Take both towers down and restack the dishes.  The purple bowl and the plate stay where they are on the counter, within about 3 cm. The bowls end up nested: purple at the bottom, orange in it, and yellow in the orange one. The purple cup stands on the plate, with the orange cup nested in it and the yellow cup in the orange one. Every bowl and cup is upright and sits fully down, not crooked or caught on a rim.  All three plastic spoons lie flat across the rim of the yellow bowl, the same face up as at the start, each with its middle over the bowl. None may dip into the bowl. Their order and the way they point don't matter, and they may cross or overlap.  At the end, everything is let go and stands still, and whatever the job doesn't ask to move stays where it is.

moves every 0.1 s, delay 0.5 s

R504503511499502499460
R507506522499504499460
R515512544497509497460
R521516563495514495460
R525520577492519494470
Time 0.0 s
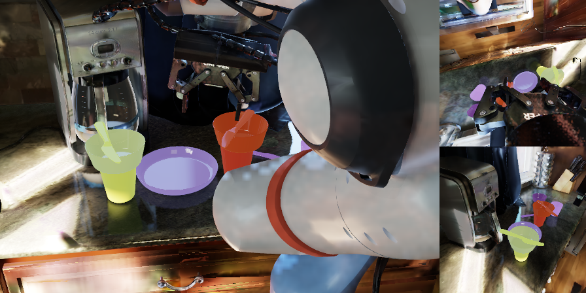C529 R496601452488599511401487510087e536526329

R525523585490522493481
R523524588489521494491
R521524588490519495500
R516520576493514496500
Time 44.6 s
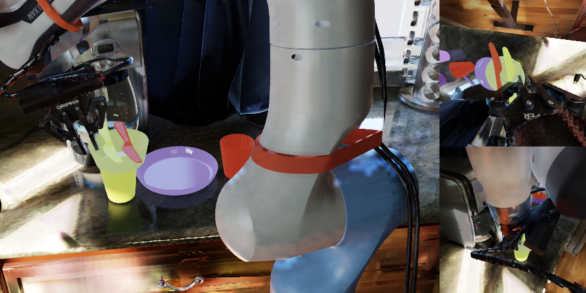C529 R436628472525597507407526475019e510516404

hold
hold
hold
hold
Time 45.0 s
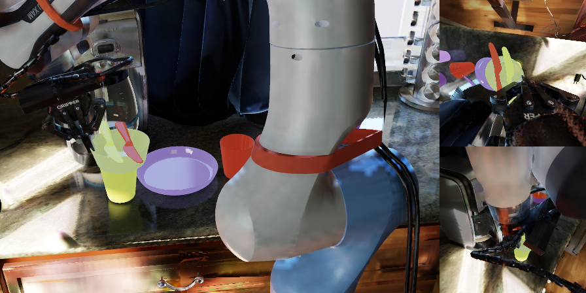C529 R436628472525597507407526475002e510516404

hold
R501490500
R502480500
R515475504
R529472508
R553477514
R572482518
R586490520
R590495519
R589498518500498503498
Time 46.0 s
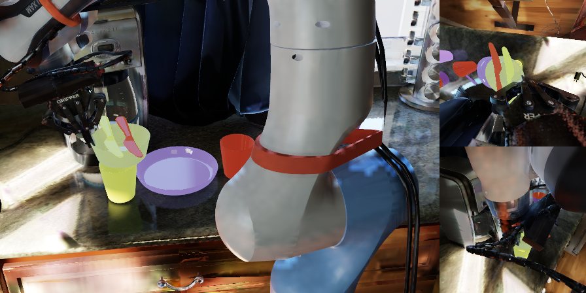C529 R437625474526596507407527476002e510516403

R587500517501498503498
R585500518501498503498
R583500520502498503498
R580500524502497503498
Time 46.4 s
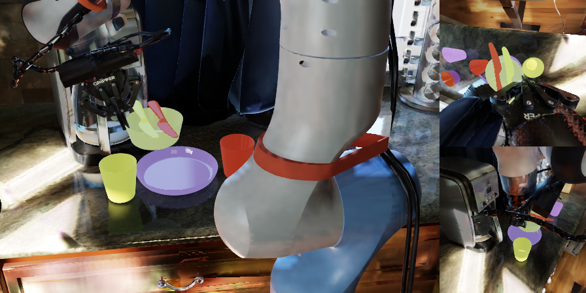C529 R456620482528596506407528476002e516513397

R579500529503497503498
R577500535503497502498
R575500541503497501498
R572501546502497501498
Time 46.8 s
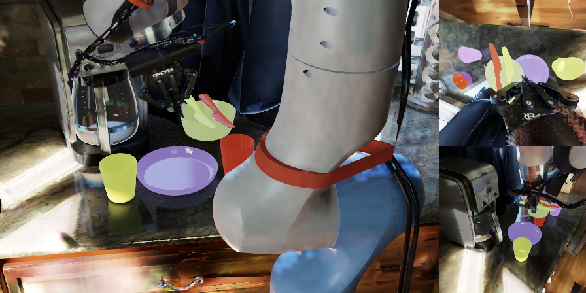C529 R483620490528596504407528476002e521511392

R568502553502496501498
R567503559502496500498
R567503562502497500498
R567504564501497500498
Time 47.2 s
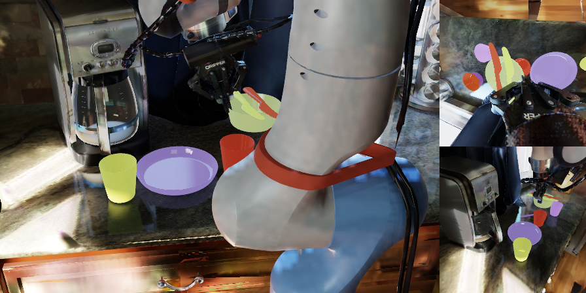C529 R508620500526596504406526477002e525511392

R567504565501497500498
R566507565501497500498
R564510564502497500498
R551520554501497501498
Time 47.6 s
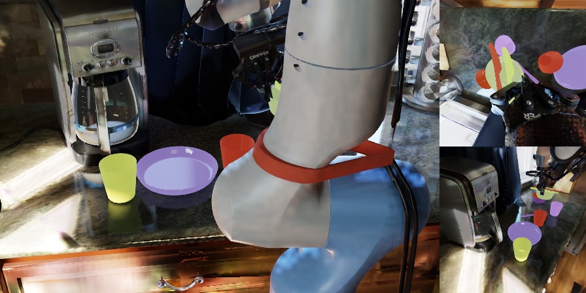C529 R530619513526596505406526477002e528512398

R539528544501497501498
R521533531502497501498
R508535521502498502498
R502523513502498501498
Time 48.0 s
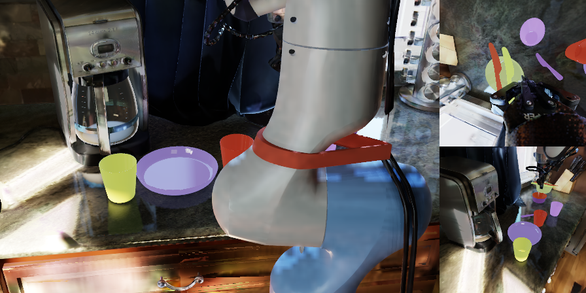C529 R551620528526596505407527477002e532517411

R501511509502498501498
R501501507503498501498
R502496507503498501498
R501496506503498501498
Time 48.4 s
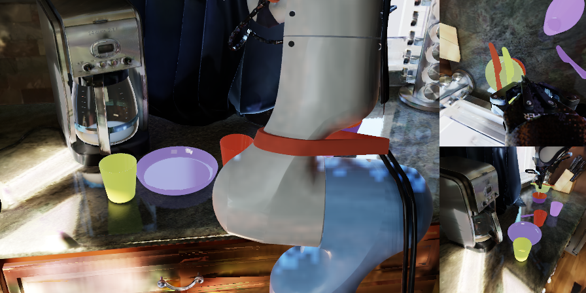C529 R563628539527596505407527476002e535523423

R501497505503498501498
R502498503
hold
hold
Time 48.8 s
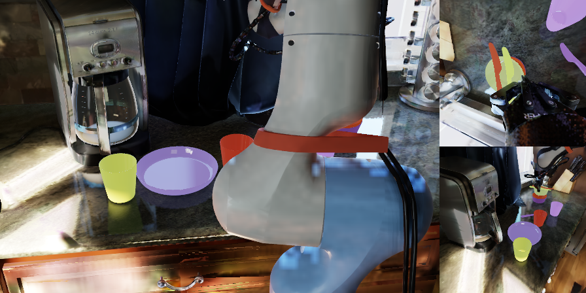C529 R563633540526596504407527475002e536526426

R499500498
R497501497
R496501497
R497501497
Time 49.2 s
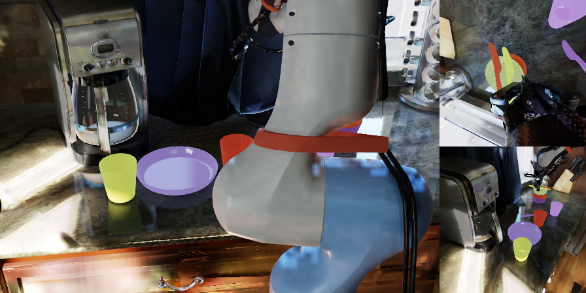C529 R563632542526596507407527475002e536526426

R498500497
R499499497
R499498498
R499498498
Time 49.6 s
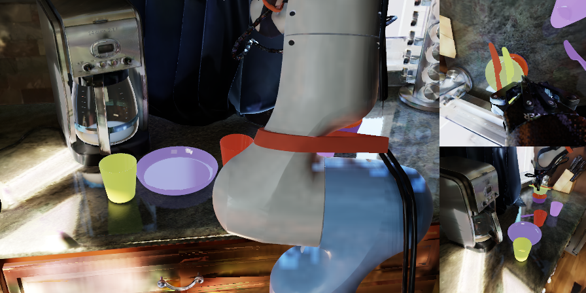C529 R564632542526596507407527474002e536526426

hold
hold
hold
hold
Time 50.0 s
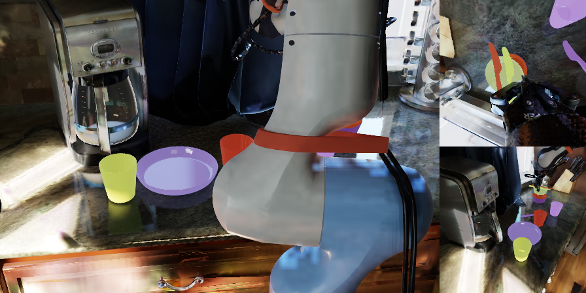C529 R564633542526596507407527474002e536526426

hold
hold
R499508500
R498515499
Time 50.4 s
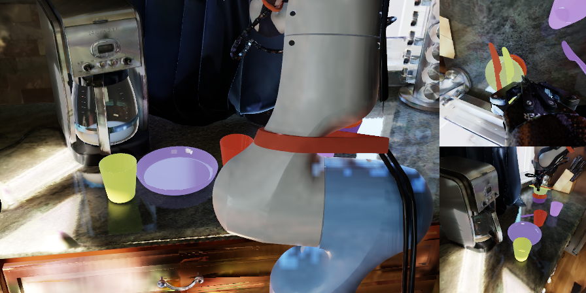C529 R563632541525596507407526474002e536525425

R498522499
R499527500500501499498
R500526502
R502524504
R503521505
R504519506500502498498
R505514506500502497498
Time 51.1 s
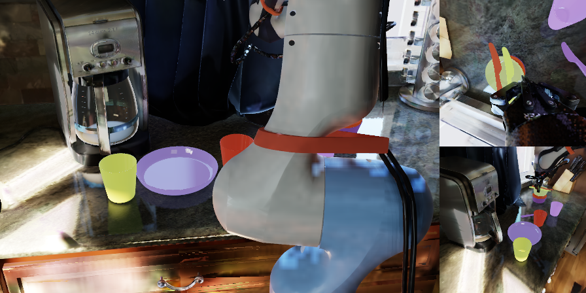C529 R563635540525597507407526473002e536525426

R505510506500502497498
R505507506501502497498
R506505506501502497498
R506504506501502497498
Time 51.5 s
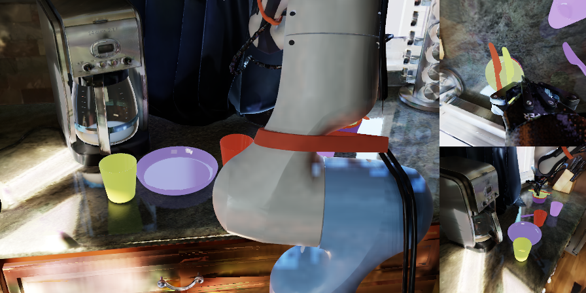C529 R562641539524597507407525473002e537527427

R506504506501502497498
R505504506501502497498
R503503505
R502501505
